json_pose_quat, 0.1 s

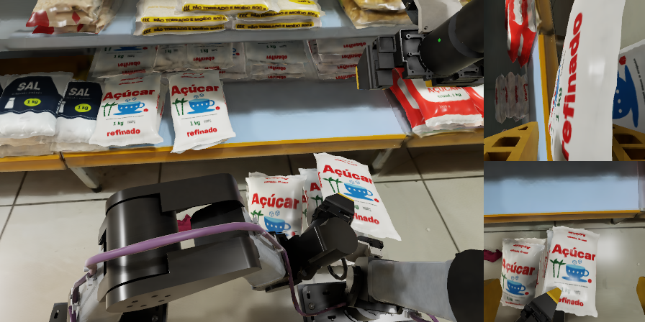R 271 -272 309, 46 1 -89, -1 -100 -1, 93. L 173 -240 46, 63 -69 -35, -39 11 -91, 35. Camera -49 -7 603, 54 -4 -84, -7 -100 1
{"right": {"position": [0.271, -0.272, 0.309], "rotation": [0.005, -0.972, 0.006, -0.237], "gripper": 0.093}, "left": {"position": [0.173, -0.240, 0.046], "rotation": [0.150, -0.378, 0.731, -0.548], "gripper": 0.035}}

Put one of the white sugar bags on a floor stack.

{"left": {"position": [0.169, -0.251, 0.063], "rotation": [0.107, -0.417, 0.695, -0.576], "gripper": 0.048}}
